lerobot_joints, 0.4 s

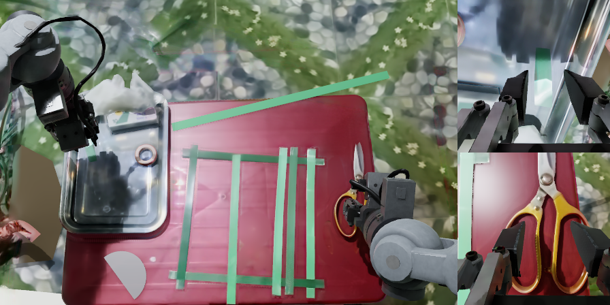R joints 0 22 -86 119 104 6 50, 360 -281 37, 48 -5 -88, -10 -100 0, 45. L joints -13 -52 74 -67 13 -45 63, 489 257 36, -17 -6 -98, -29 96 -1, 37. Camera 96 -20 1033, 35 -1 -94, -2 -100 0
{"right_j1.pos": -0.1, "right_j2.pos": 22.0, "right_j3.pos": -86.0, "right_j4.pos": 118.6, "right_j5.pos": 103.8, "right_j6.pos": 5.5, "right_j7.pos": 50.0, "right_grip.pos": 46, "left_j1.pos": -12.5, "left_j2.pos": -51.5, "left_j3.pos": 73.9, "left_j4.pos": -66.8, "left_j5.pos": 13.4, "left_j6.pos": -45.3, "left_j7.pos": 62.6, "left_grip.pos": 38}

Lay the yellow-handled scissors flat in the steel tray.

{"right_j1.pos": -0.6, "right_j2.pos": 22.2, "right_j3.pos": -86.2, "right_j4.pos": 118.1, "right_j5.pos": 103.6, "right_j6.pos": 6.0, "right_j7.pos": 49.7, "right_grip.pos": 45, "left_j1.pos": -12.2, "left_j2.pos": -52.1, "left_j3.pos": 73.9, "left_j4.pos": -65.7, "left_j5.pos": 13.9, "left_j6.pos": -45.4, "left_j7.pos": 62.0, "left_grip.pos": 37}
